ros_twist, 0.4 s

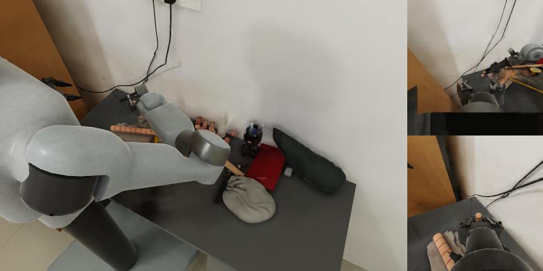R 472 236 51, 27 74 -61, 94 -35 0, 24. L 296 338 206, 78 -20 -60, -26 -97 -2, 89. Camera -48 -505 898, 51 35 -79, 57 -82 0

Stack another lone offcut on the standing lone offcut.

right_twist: {linear: {x: 0.005, y: 0.023, z: -0.015}, angular: {x: 0.01, y: 0.00, z: 0.00}}
right_gripper: {position: 0.017}
left_twist: {linear: {x: 0.000, y: 0.000, z: 0.000}, angular: {x: 0.00, y: 0.00, z: 0.00}}
left_gripper: {position: 0.089}
